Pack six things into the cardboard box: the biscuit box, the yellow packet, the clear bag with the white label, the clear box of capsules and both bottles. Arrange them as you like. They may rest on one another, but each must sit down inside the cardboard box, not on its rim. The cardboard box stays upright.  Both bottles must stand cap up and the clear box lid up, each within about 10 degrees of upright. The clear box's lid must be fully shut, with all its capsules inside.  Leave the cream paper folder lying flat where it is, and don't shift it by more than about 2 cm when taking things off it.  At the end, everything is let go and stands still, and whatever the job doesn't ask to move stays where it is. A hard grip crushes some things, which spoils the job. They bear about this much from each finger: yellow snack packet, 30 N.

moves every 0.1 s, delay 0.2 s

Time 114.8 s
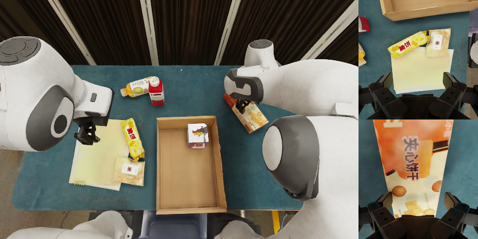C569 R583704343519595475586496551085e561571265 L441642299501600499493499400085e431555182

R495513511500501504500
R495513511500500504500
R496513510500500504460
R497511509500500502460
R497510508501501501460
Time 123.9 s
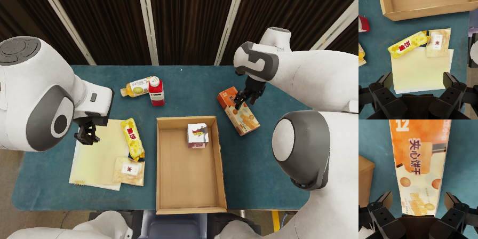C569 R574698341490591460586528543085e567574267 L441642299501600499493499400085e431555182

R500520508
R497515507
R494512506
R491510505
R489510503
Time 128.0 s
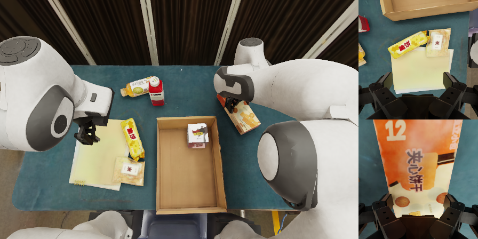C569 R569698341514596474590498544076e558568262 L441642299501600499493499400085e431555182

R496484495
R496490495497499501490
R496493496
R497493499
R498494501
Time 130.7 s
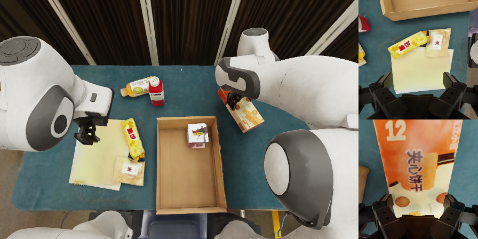C569 R569691341514595473589500545076e558564258 L441642299501600499493499400085e431555182

R498486498500501500490
R497473496500503500490
R489456487501505500490
R482442478502507500490
R471439463502508499490
R463442451502509499490
R461457445502508499490
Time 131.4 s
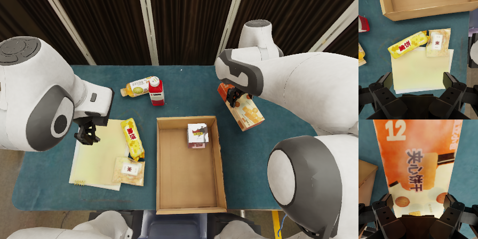C569 R565680339511595471592502540076e558561252 L441642299501600499493499400085e431555182

R463470444502507498490
R466480446502507498490
R478488458502506498490
R479491460502506498490
R478492459502506499490
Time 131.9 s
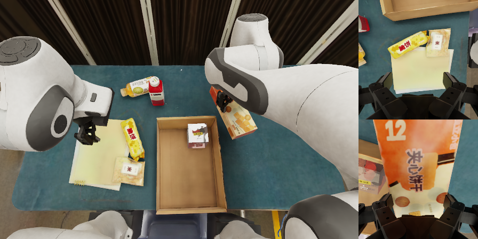C569 R551668324509595471594501533076e556553237 L441642299501600499493499400085e431555182

R473491456502507499490
R479492463502505498490
R478492462502505498490
R476492459502506498490
R473493455502507499490
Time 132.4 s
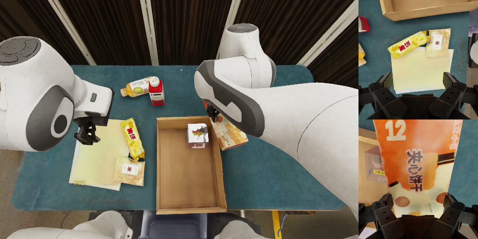C569 R542666314508595470596501529076e555550228 L441642299501600499493499400085e431555182

R480494462502505499490
R480494461503505498490
R478495459503506498490
R474496455503507498490
R480497463503505499490
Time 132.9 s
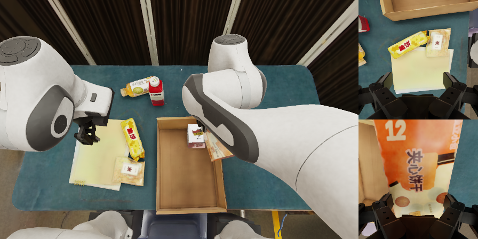C569 R532665303506595469597501524076e554549220 L441642299501600499493499400085e431555182

R480497462503505499490
R479498461503506499490
R476499457503507498490
R482499465503506498490
R481500464503506498490
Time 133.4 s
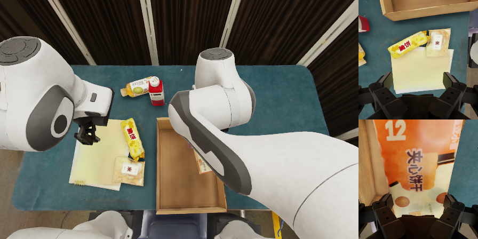C569 R522664292504595468598502518076e554548212 L441642299501600499493499400085e431555182

R480500463503506499490
R477501459503507499490
R484501466504506499490
R483503465504506498490
R482505464505506499490
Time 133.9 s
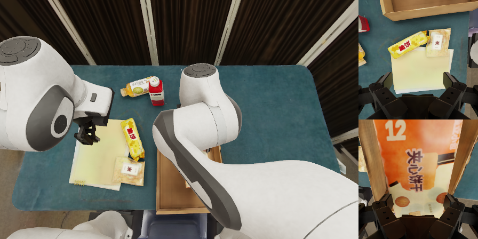C569 R512664280503594466599501513076e554548205 L441642299501600499493499400085e431555182

R479508463504507499490
R480514465505507499490
R483520468505507499490
R492517478505506499490
R500512486504504499490
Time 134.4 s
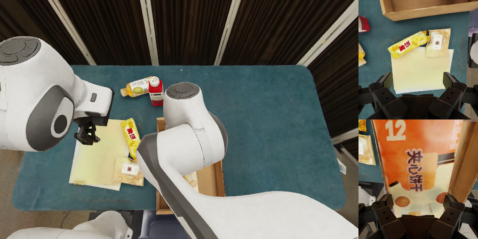C569 R502667269502594466600501508076e555548201 L441642299501600499493499400085e431555182

R505506493504503499490
R506502497504503499490
R505517498505503500490
R505532498505503500490
R505531496503502499490
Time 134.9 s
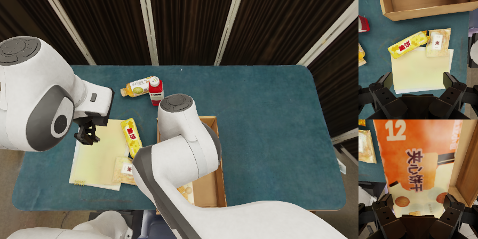C569 R501670266502594467600500507076e554548200 L441642299501600499493499400085e431555182

R504539494
R501545496
R498547497
R498552497
R498551497
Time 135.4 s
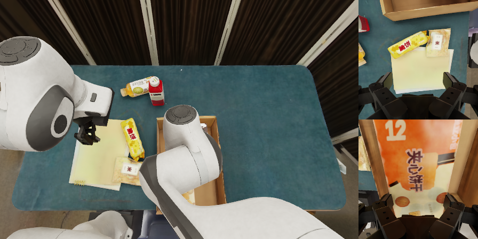C569 R503681266502596470600500505076e552548205 L441642299501600499493499400085e431555182

R498547497
R498539497
R499533497
R499528498
R499523498
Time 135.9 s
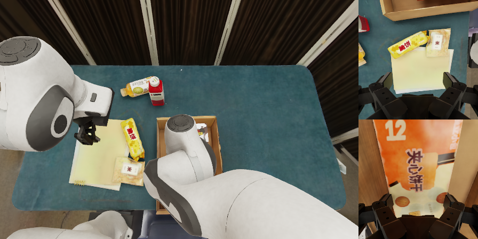C569 R503695266501595469600500504076e548549218 L441642299501600499493499400085e431555182

R499520498
R500519498
R500518499
R500518499
R501518499
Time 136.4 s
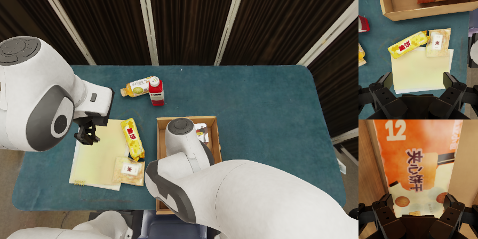C569 R502701266501595469600500503076e545550224 L441642299501600499493499400085e431555182

R501516499
R501513499
R501510499
R501508500
R500507500
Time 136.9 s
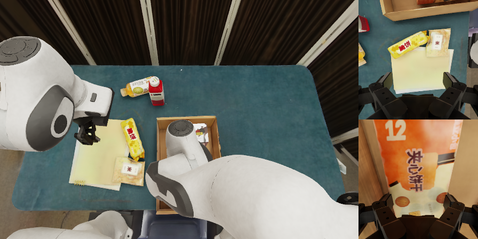C569 R502703265501595468600500503076e544551227 L441642299501600499493499400085e431555182

R501506500
R501505499
R501503500501500500514
R501501500501501500509
R501500501501501500509
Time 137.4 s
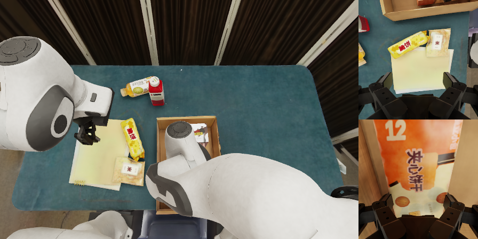C569 R502705265502595469600500505076e544552229 L441642299501600499493499400085e431555182

R501500501501501500506
hold
hold
hold
R501500498
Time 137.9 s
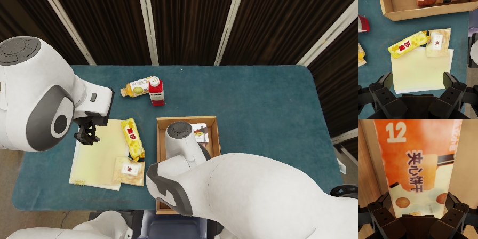C569 R502705266501595470600500505085e544552229 L441642299501600499493499400085e431555182

R501500498
R501500498
hold
hold
hold
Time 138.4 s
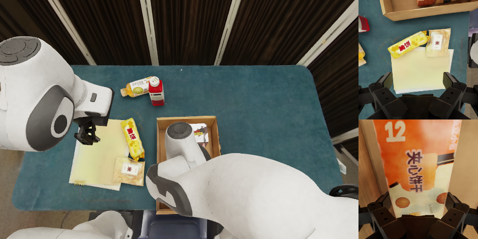C569 R502705265502595470600500504085e544552228 L441642299501600499493499400085e431555183

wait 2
R501494500 L500507510501498497500
R501489500 L501513520502497494500
R501485500 L502521532503495491500
R501482500 L502529541503494488500
R501480499 L503532543502494488500
R502474499499501499500 L503534545501494488500
R503469499499503499500 L504533547501494488500
R503465499500504499500 L504530549501494488500
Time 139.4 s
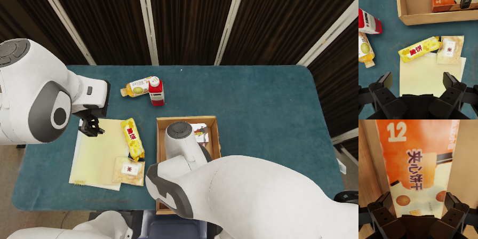C569 R502703266502595470600500504085e545551226 L440650310513599505501505400085e430552192

R510463502501508498500 L504529552502494487500
R517462503502511497500 L503529553502495487500
R523463503502514496500 L502530553502495488500
R529466504502515496500 L501531554501495489500
R532468506502516496500 L501532554501494489500
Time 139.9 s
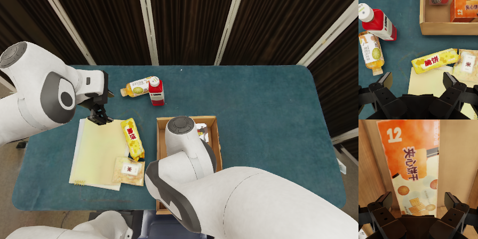C569 R505694267502596471600496494085e549549216 L442660324530595510511507401085e429548211

R534470508503516495500 L500532555501494489500
R535471510503516495500 L500533555502494489500
R535472511503516494500 L499534555502495489500
R535473511502516494500 L498535554502495490500
R535474512502516495500 L498536553501495490500
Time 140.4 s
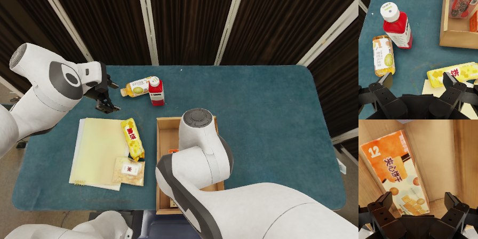C569 R514685271500597474596492473085e553548206 L443669339545588516520507402085e431550232

R534475513502516495500 L499536552500495489500
R534475514502516495500 L499536551500495488500
R534475514502516494500 L498538550500496487500
R535474515502516494500 L498540549501496487500
R533475515502516495500 L498539546501496488500
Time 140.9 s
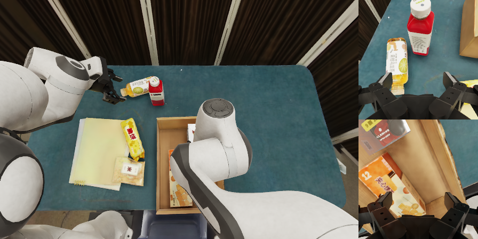C569 R525679277500597477587489453085e555548199 L443680354556581520529504404085e433556252

R536473517502518495500 L499539540501496488500
R539472519502520495500 L500538534501497489500
R533476514501515496500 L501529526501498491500
R535475514502516495500 L500519519501499495500
R538475513502518495500 L501510515501500497500
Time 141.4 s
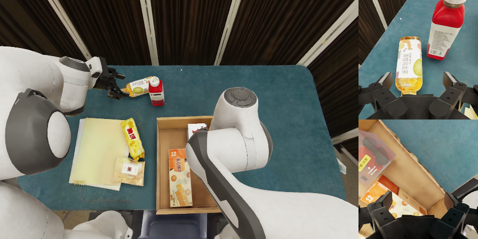C569 R536673284500598481574487434085e555549196 L442692365565572524534500406085e433565267

R532478509501515495500 L501503512
R536476509501516496500 L502501510
R540475508501518496500 L501502509
R534478506501515496500 L501503507
R538476505501516496500 L500504507
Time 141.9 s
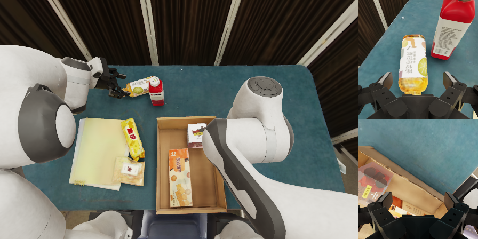C569 R547668289500599484557487419085e555549194 L442694367566571524534499406085e432569271

R540475505502518496500 L499505505
R534477503501515496500 L499505503
R538476500501516496500 L500503502
R541474498501518496500
R534477497501515496500
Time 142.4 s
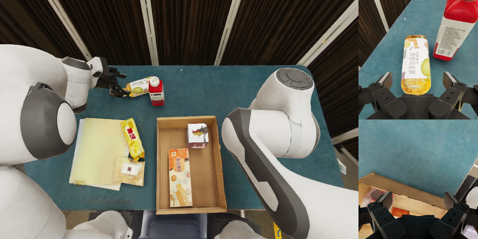C569 R559663293500599487539488409085e554549192 L442695368567570524534499406085e431570272

R538476495501516497500 L500497499
R541474493501518496500 L500498499
R534477493501515497500 L500498498
R537475491501517497500 L500498498
R540474489501519497500 L500498498
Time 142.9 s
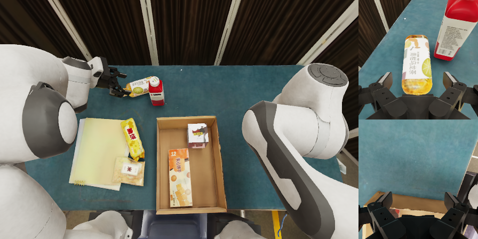C569 R572657293500599490517490402085e553550190 L442695369567570524534500406085e431570273

R534477489501515497500 L500498498
R537475487501516497500 L500498498
R539474486501518497500 L500498498
R532477486500515498500 L500498498
R535475485501517498500 L500498498
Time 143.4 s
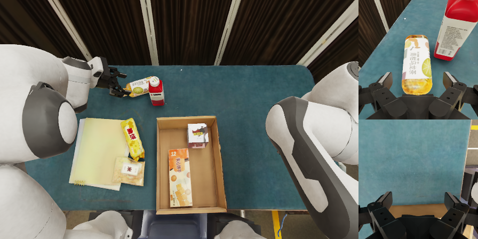C569 R584652292500600493496493400085e551551187 L442695369567570524534500406085e431570273

R537474484501519498500 L500498498
R531477485500515498500 L500498498
R534475485500517498500 L500498498
R537474486501518498500 L500498498
R531477487500515498500 L500499498
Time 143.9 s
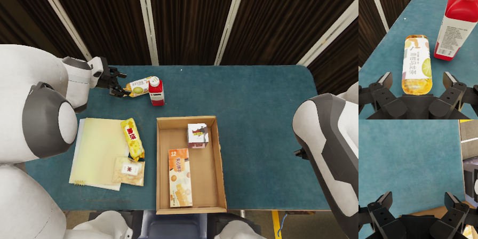C569 R596646289499600496475496403085e549551186 L442695369567570524534500406085e431570272

R532478488500515499500 L500499498
R529480490500514499500 L500500498
R528482491500513499500
R525484492499511499500
R518488493498508499500
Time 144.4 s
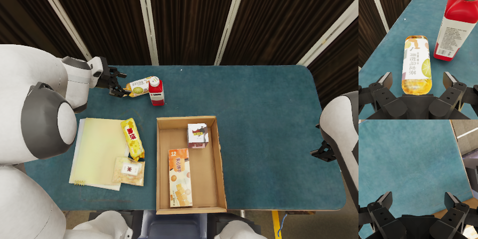C569 R607641288500600500456500410085e548551186 L442695368567570524534500406085e431570272

R516492495497507499500
R515495496497506500500
R516497497497506500500
R517498498497506500500
R518499499498506500500
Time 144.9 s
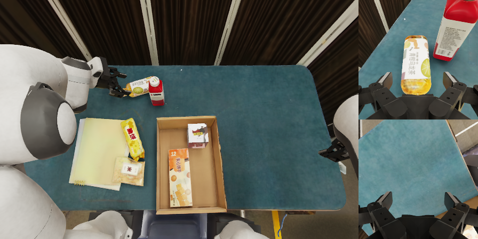C569 R611639287500600501448501415085e548551187 L442695368567570524534500406085e431570272

R518500500498506500500
R518500500498505500500
R515499501498504500500
R512498501
R510497501
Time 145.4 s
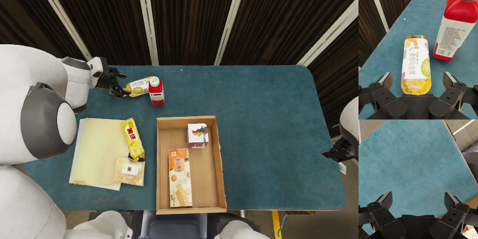C569 R614640287500600501443500418085e549551188 L442695368567570524534500406085e431570272

R509497501
R509497501
R509497501
R508498500
R505499500
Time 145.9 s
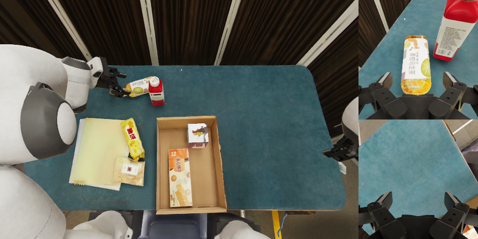C569 R615640287500600501441500419085e549550189 L442695368567570524534500406085e431570272

R502499499
hold
R498499498
R498499498
R499499498
